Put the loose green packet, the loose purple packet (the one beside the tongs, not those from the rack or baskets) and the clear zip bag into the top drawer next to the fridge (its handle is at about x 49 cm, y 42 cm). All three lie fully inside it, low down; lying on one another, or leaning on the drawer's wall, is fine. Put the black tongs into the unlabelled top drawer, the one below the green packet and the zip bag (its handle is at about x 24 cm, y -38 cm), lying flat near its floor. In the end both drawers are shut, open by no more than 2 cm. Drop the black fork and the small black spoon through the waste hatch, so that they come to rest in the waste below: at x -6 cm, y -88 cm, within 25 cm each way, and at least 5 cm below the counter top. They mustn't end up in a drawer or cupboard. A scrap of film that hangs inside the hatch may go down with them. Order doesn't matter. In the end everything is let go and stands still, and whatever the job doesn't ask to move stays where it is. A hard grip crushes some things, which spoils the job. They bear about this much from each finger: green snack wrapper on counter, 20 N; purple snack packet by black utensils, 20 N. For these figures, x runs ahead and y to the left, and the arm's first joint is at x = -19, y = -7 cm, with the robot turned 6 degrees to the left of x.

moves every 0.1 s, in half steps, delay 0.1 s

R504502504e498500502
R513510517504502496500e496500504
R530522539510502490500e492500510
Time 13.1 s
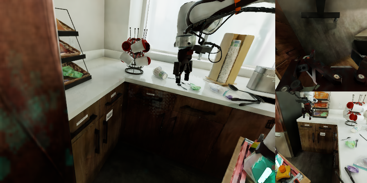C525 R562558406514598483429498430089e638456340

R549536566517504483500e487502517
R566550591525506479500e481502523
R581558608529508475500e475504531
R596564620533506472500e474506537
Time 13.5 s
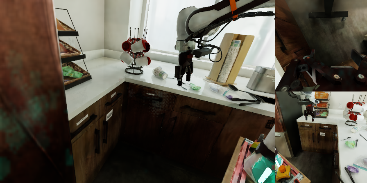C525 R571564417524597493429512431089e636456343

R604568627535504470500e472506543
R610570629537500468500e470508547
R612572627537498468500e470510553
R610574621535492470500e473514557
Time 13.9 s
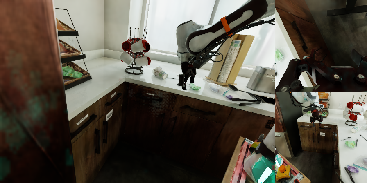C525 R586572434538592507432533434089e633457348

R607576613533488472500e475516561
R601580603529484475500e477518563
R594582590525480479500e481520565
R586586574519476483500e485522565
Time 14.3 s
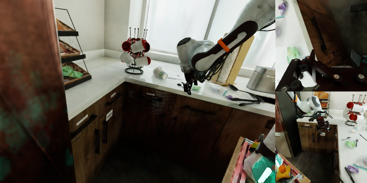C525 R605585452551581527446555437089e629459357

R577590556515474485500e491522564
R564592537510472490500e495524562
R553594520506472494500e497524560
R542592506500472498500e501524556
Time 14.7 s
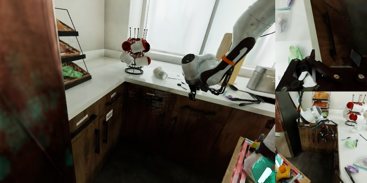C525 R617599459553575539460563433089e627463367

R536588494498474500500e502522550
R531582487496478502500e504522546
R525572483494480504500e506520540
R519560481494484504500e507516532
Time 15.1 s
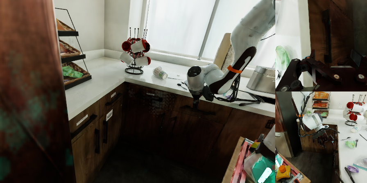C525 R622612457548576544470561427089e627466374

R515546483494488504500e507512524
R509530488498492504500e507508516
R502516494500496504500e504504508
R498506498
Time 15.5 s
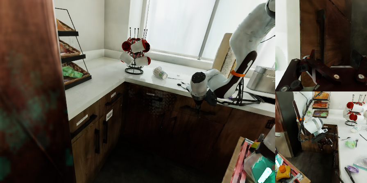C525 R625618455546577544474559423089e628468377

R496500502
R496498502
R496498502
hold
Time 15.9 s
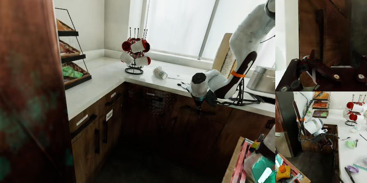C525 R624618455545578544474559423089e628468378

hold
hold
hold
hold
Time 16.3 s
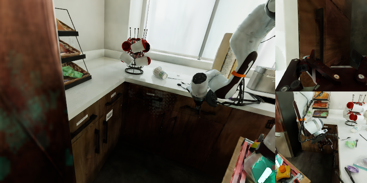C525 R624618455544578544473559424089e628468378

hold
R511508526500500500460
R524520551500500500460
R527522557500500500460
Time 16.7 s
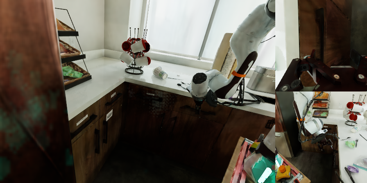C525 R625618457544578545473559424076e629468379

R531538561498500500460
R529548559498498500465
R530560553498498500475
R530568551498500500485
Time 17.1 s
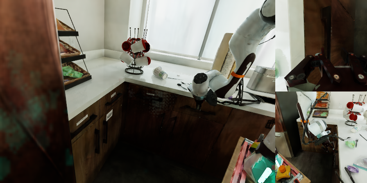C525 R630621464544578545473559424035e630472384

R530572547498500500495
R528572545
R522558537
R513544529
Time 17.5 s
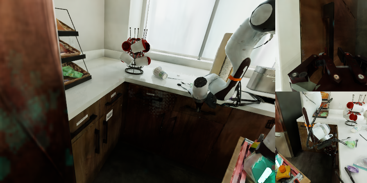C525 R634629468543578545473559424030e630477390

R507528522
R503518516
R501510512500500498470
R500504508500500498470
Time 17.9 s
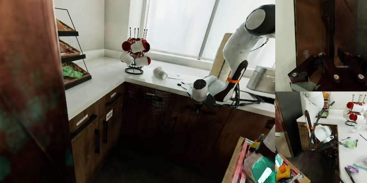C525 R634632470543578545473559424027e630480393

R491504480498500500473
R482506451494500500483
R475506433494500500486
R466506405492500500486
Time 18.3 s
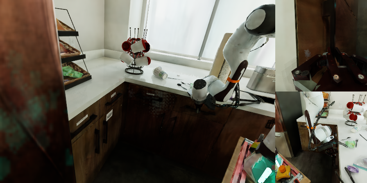C525 R634631469543578545473558424015e630479392

R459506388490500502486
R458506382490500502490
R456506376488500501490
R456506374488500501490
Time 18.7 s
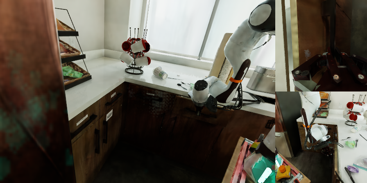C525 R631631459542580543472556422015e629476389

R456506378488500501490
R456506378488502501490
R456506378488502501490
R458506382490502500490
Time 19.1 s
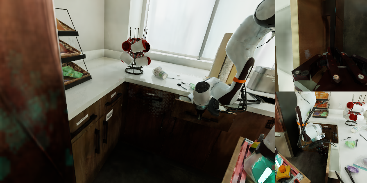C525 R625631443541582540472553420014e627472384

R458506382490502500490
R459506384490502500490
R459506386490502500490
R461506390490500502490
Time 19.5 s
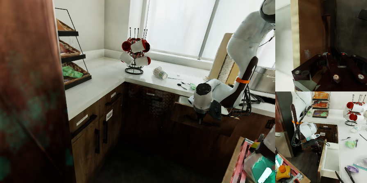C525 R621631430540584537471550418014e625470380

R468506407492500500490
R472506425492502500490
R482506447494502500490
R486506465
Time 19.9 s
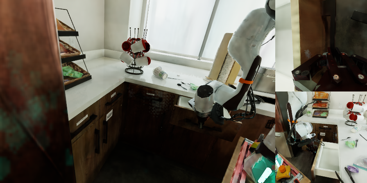C525 R617631421539585535471548417014e624468377

R491506474
R491506478
R493506482496502498516
R495506488496502498516
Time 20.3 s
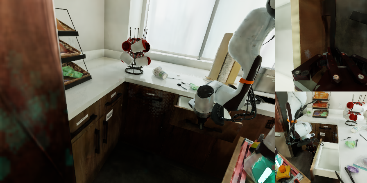C525 R617631420539585535471548417014e624468376

R485486481492502500516
R479464479488500501508
R479438477484498503500
R475416473482496505500
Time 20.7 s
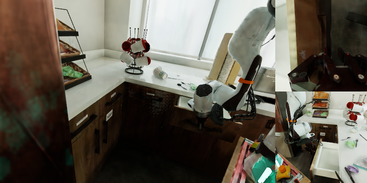C525 R614630417539587530468543415031e625466372

R493402476482496505512
R515394485482496505512
R538394494482494505521
R552398500482494507512
